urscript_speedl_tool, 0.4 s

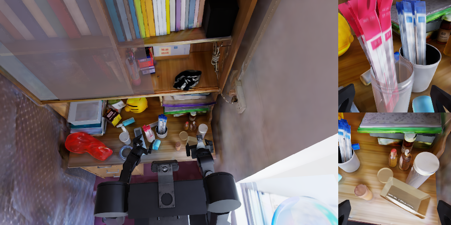R 130 1138 348, -14 64 76, 98 0 19, 99. L -170 1295 429, 44 20 87, 89 1 -45, 86. Camera 1391, -2 90 43, 100 2 0

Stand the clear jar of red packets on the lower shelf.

speedl(in_tool([0.000, 0.000, 0.000, 0.00, 0.00, 0.00]), a=5) # right
rq_move(2) # right
speedl(in_tool([-0.012, 0.000, 0.070, 0.00, 0.00, -0.01]), a=5) # left
rq_move(35) # left
